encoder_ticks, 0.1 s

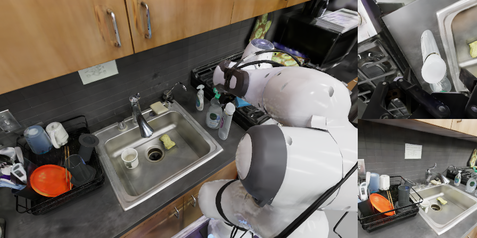R joints -32 -28 -10 -147 0 132 -20, 335 -289 361, 20 -9 -98, 37 93 -1, 89. Camera -93 278 972, 58 -37 -72, -54 -84 0
1678,1724,1938,373,2047,3547,1826,89

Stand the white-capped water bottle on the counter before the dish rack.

1688,1766,1934,341,2061,3633,1819,89
